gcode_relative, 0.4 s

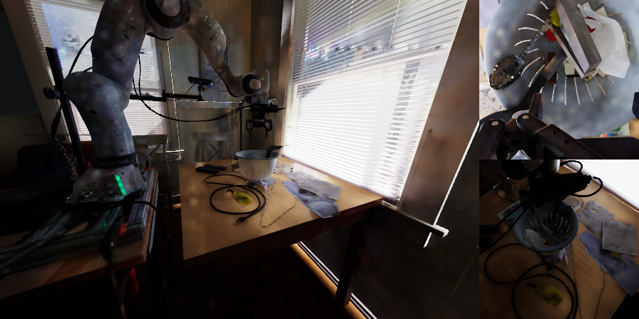R 639 86 253, 2 4 -100, -93 36 0, 88. Camera 171 -675 387, 40 87 -28, 91 -42 0

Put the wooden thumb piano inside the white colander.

G91 G1 X-0.7 Y-1.9 Z2.0 A0.3 B0.0 C0.1 S87.7
